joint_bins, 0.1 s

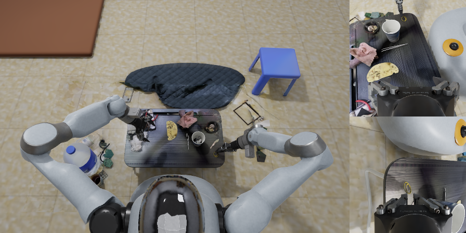R joints 32 38 -126 84 -50 30 25, 387 -253 293, 0 57 -82, 0 82 57, 13. L joints 137 43 -77 -93 -50 3 53, 438 128 447, -12 -49 -86, -97 25 0, 96. Camera -16 -11 1585, 44 1 -90, 1 -100 -1

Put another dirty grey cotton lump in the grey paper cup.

135 134 124 128 129 129 125 35 128 128 128 128 128 128 128 243
